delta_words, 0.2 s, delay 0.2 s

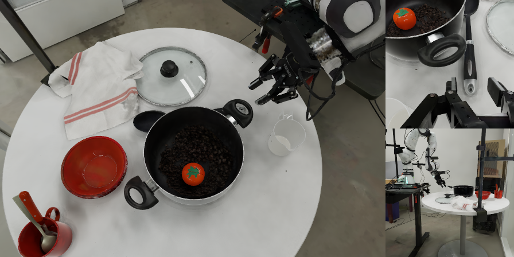R 173 560 393, -68 71 -17, -22 1 98, 48. Camera 663, 0 89 46, 100 0 0

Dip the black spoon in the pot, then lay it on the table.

R left 4 down 21 away 11 tipaway 1 tipleft 1 close 1
